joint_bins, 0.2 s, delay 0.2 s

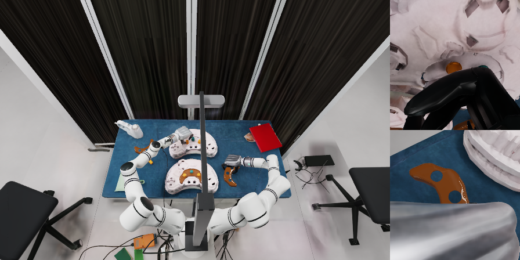R joints 33 -101 74 -27 -49 -71 -102, 365 -224 14, -46 20 -86, 46 89 -4, 49, tips -17 89 125, -30 129 143, -35 81 101, -52 80 94, -58 82 63. L joints -53 -102 -58 -49 34 -14 89, 544 58 92, -10 -29 -95, 70 -70 14, 24, tips 8 93 120, 24 114 144, 29 81 93, 42 77 76, 60 72 74. Camera -174 23 1278, 56 -1 -83, 1 -100 2

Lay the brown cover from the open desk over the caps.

116 138 126 95 126 141 147 70 128 128 128 128 128 128 128 128 128 128 128 128 128 128 128 137 141 136 115 119 134 113 109 128 127 129 128 130 129 128 128 128 128 128 128 128 128 128
